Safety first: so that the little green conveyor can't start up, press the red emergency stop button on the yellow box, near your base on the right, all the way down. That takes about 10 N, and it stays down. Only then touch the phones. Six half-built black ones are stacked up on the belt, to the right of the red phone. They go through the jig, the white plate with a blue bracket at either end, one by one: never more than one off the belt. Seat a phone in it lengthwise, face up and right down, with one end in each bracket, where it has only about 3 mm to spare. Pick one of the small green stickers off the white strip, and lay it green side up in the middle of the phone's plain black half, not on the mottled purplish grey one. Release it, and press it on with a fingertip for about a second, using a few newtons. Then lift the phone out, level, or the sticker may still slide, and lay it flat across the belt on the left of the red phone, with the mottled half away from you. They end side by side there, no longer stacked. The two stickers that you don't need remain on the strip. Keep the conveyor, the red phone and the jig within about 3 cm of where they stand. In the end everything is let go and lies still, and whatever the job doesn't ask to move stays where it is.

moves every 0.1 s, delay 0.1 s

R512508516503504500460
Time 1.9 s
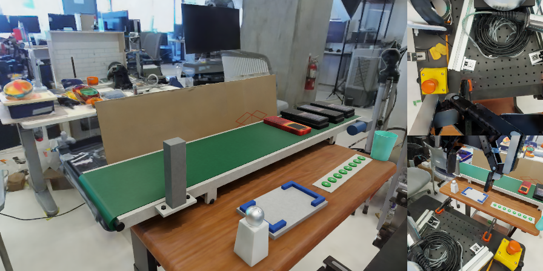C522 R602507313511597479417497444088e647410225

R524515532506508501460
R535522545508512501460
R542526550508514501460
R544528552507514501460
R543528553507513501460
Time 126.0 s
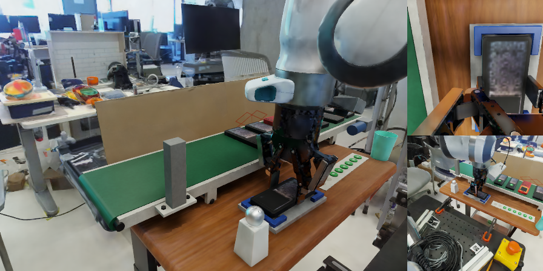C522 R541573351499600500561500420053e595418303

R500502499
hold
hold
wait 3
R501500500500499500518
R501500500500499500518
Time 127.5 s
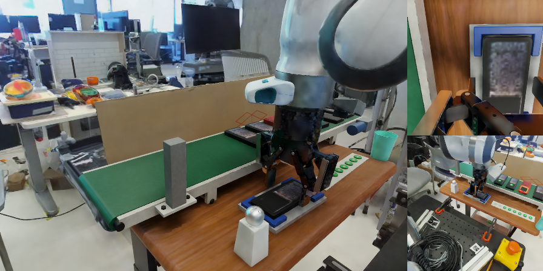C522 R541572351499600500560500420070e596417303

R508463501499531499500
R515470503499544499464
R521480505499551499464
R526488506499553499467
R528494506499554499477
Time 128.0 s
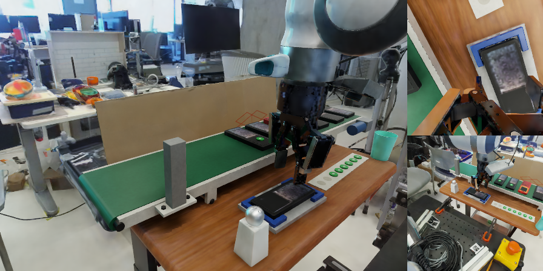C522 R544564356499600500516501401047e598414299

R527495506499555499488
R526494506499555500500
R524493506499556500500
R524493507499555500500
R524493507499555500500
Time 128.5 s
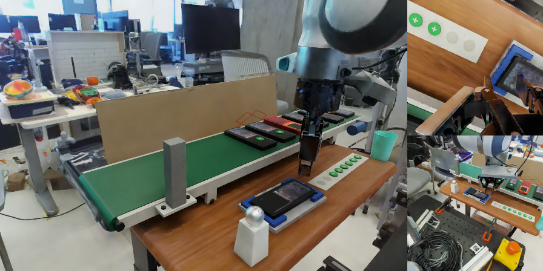C522 R554564363500600501449500414035e598414299

R523493507499555500500
R522493508499556500500
R522493508499556500500
R521494508499556500500
R520494509499555501500
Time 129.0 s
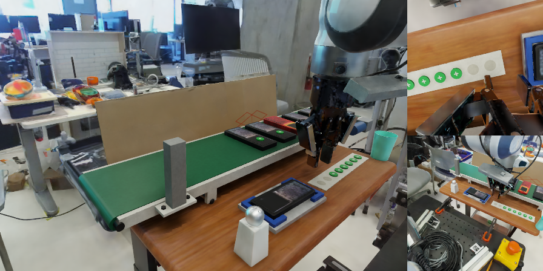C522 R563564369500600502405501468035e598414298

R520495509499555501500
R520496510498555501500
R519498511498556501500
R518500511498556501500
R515512510497556499500
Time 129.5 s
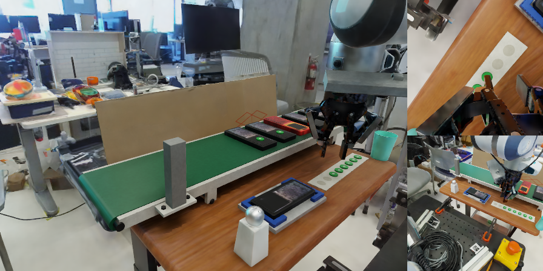C522 R572563375500600503407499536035e597414299

R512523507496555499500
R506529503496539499500
R501531501497523499500
R499526500498512499500
R497521500499507500500
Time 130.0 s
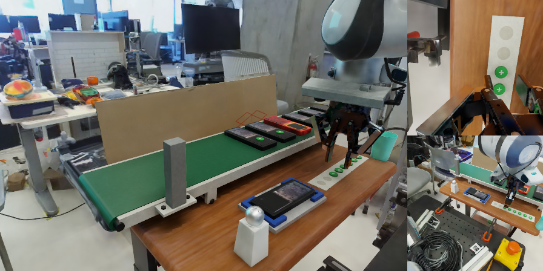C522 R576571377502600499431502573035e593418302

R495515500500504500500
R494511500500503501500
R494507499500503501500
R494505499500503501500
R495503499500503502500
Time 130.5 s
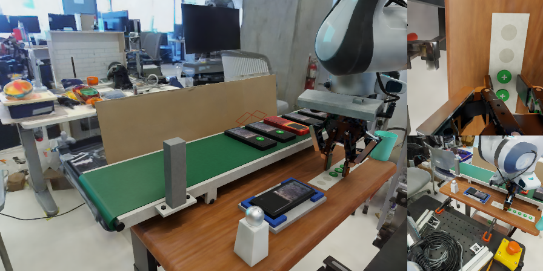C522 R576574378503600499432503574035e590421304

R495502498500503502500
R495502498500503502500
R495502498
R496502498
R498502499
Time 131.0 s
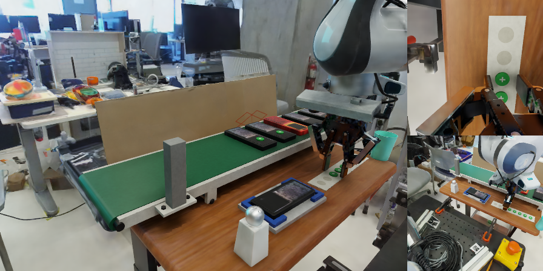C522 R575575377502600499434502575035e590422305

hold
hold
hold
hold
hold
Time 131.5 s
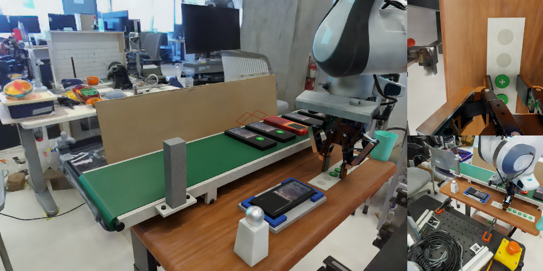C522 R575575377501600499435501576035e590422305

R500500500500499500471
R500500500500499500471
R500500500500499500474
R501500499499499499484
R501500499499500499489
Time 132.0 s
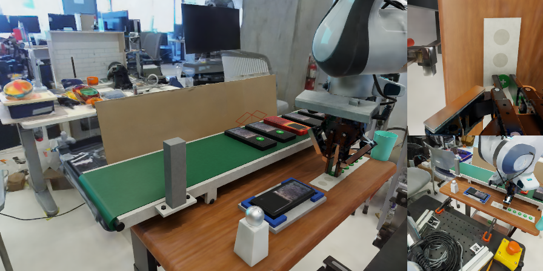C522 R575575377501600500434501575017e590422305

R501500499499500499489
R501500499499500499489
hold
R502489497
R502478495
R491465487500500500490
R479453479501501501490
R461459464501502502490
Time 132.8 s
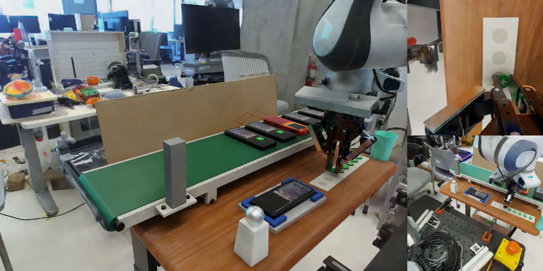C522 R573570377502600500434502575017e590420302

R451470451501503502490
R446483443500503501490
R446491442
R447494445500503499490
R447494448500503500490
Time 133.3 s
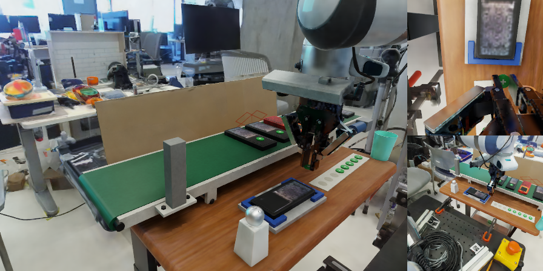C522 R550564361501600500436501577017e588415291

R448497450500503500490
R449500452500503501490
R467505467
R483509483
R496512497
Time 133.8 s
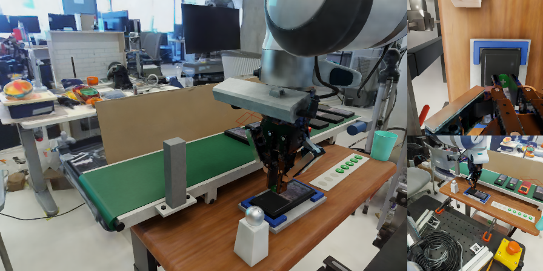C522 R533565344501600499438502578017e583415285

R501513504
R500512504
R498510503
R496506502
R495503502
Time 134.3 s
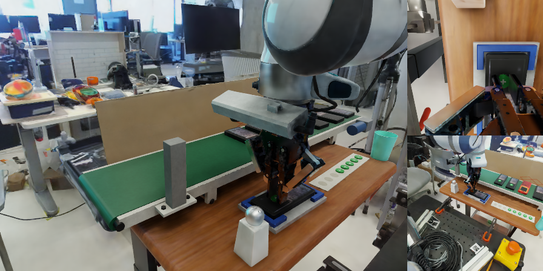C522 R534569345502600499439502579017e580417285

R495501502
R495500502
R497500502
hold
hold
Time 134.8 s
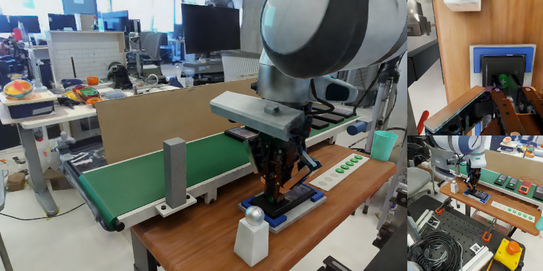C522 R533569345501600500440500580017e580417286

hold
hold
hold
R500501499500500499514
R500502499500500499513
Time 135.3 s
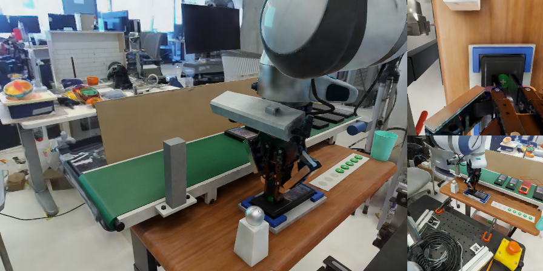C522 R533570345500600500439500579017e580417286

R500502500500500499513
hold
R500495499
R501488498
R500487499
